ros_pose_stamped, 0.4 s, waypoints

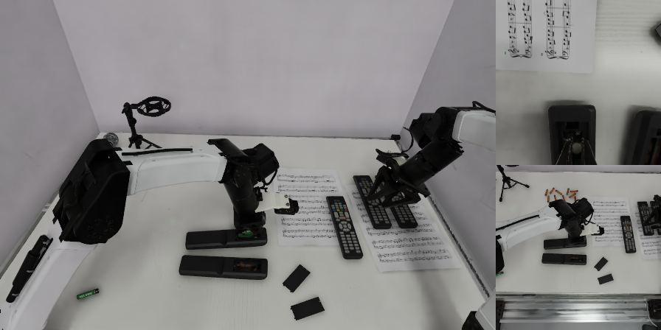R 330 -309 135, 0 50 -87, 0 87 50, 44. L 300 -18 56, 4 -27 -96, -100 -6 -3, 9. Camera -176 7 670, 76 0 -65, 1 -100 2
right_pose: {position: {x: 0.3301, y: -0.3089, z: 0.1350}, orientation: {x: -0.001, y: 0.966, z: 0.257, w: 0.000}}
right_gripper: {position: 0.0438}
left_pose: {position: {x: 0.3000, y: -0.0185, z: 0.0559}, orientation: {x: 0.719, y: -0.681, z: 0.108, w: 0.084}}
left_gripper: {position: 0.0090}

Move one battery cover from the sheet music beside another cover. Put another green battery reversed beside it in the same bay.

right_pose: {position: {x: 0.3302, y: -0.3086, z: 0.1352}, orientation: {x: -0.001, y: 0.966, z: 0.258, w: 0.000}}
right_gripper: {position: 0.0439}
left_pose: {position: {x: 0.2996, y: -0.0122, z: 0.0371}, orientation: {x: 0.718, y: -0.686, z: 0.091, w: 0.072}}
left_gripper: {position: 0.0000}
